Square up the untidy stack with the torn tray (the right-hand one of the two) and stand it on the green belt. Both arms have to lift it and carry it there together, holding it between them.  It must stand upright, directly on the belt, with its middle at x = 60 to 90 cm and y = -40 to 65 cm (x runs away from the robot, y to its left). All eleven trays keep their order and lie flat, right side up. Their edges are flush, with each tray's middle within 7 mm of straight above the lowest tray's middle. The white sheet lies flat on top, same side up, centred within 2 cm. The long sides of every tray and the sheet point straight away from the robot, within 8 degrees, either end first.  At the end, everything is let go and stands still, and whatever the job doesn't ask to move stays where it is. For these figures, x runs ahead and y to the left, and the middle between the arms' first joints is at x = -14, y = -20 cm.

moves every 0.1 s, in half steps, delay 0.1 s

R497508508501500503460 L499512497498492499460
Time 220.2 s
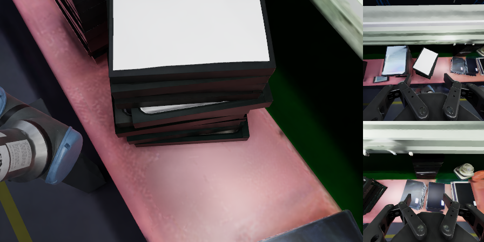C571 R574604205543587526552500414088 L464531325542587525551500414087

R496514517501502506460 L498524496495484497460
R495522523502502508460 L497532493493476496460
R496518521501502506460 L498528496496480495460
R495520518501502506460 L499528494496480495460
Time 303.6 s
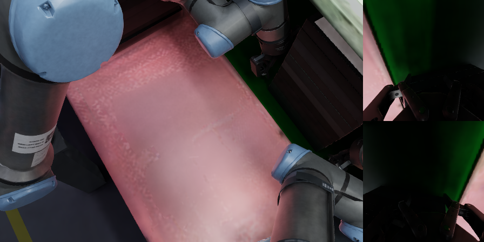C571 R600704301510593535418528449088 L566705355536593494582472550087

R487492494 L490492494
R488494497 L490492494
R486494496 L488492492
R487494494 L490492494
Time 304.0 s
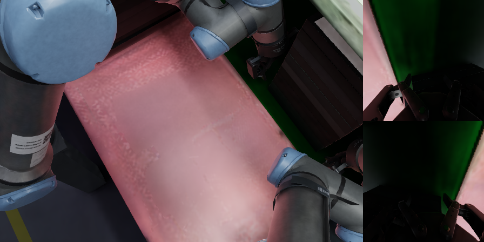C571 R598704299510593535418528449088 L564705354536593494582472550087

R489494495 L492492495
R490494496 L493494496
R491494499 L493494496
R491494499 L495494497
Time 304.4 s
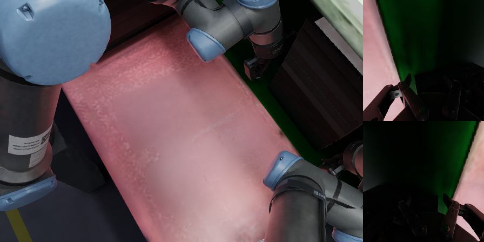C571 R596704298510593535418528449088 L562705353536593494582472550087

R494496498 L495492497
R494496498 L497492498
R494486498 L495484497
R492476497 L493476496
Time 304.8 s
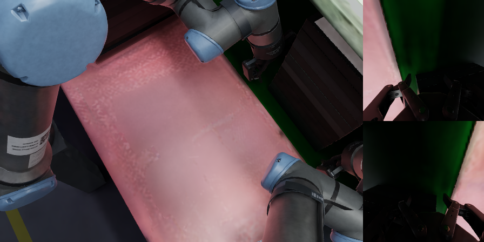C571 R595703297510593535418528450088 L561704352536593494582472550087

R494478498 L495478497
R496488500 L498488499
R497496501 L502494501
R497496501 L502494501
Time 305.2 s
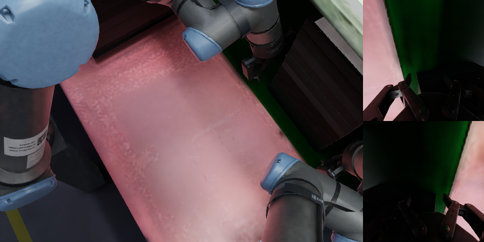C571 R594701297510593535418528450088 L560702352536593494582472550087

R499496502 L502496501
R499496502
hold
hold
hold
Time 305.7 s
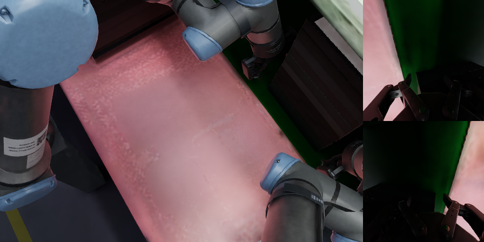C571 R594700297510593535418528450088 L561701352536593494582471550087

hold
hold
hold
hold
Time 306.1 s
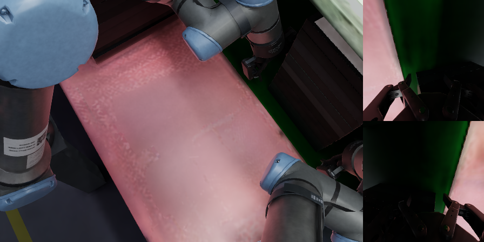C571 R594700297510593535418528450088 L561701352536593494582471550087

hold
hold
hold
hold
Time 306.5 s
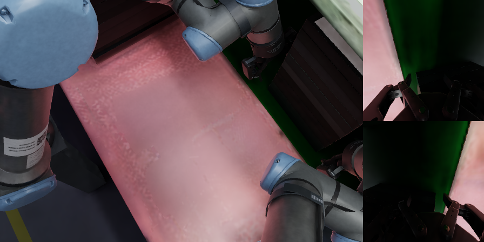C571 R594700297510593535418528450088 L561701352536593494582471550087

hold
hold
hold
hold
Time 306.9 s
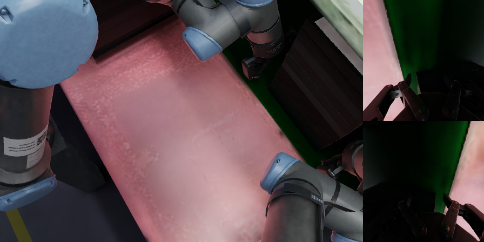C571 R594700297510593535418528450088 L561701352536593494582471550087

done
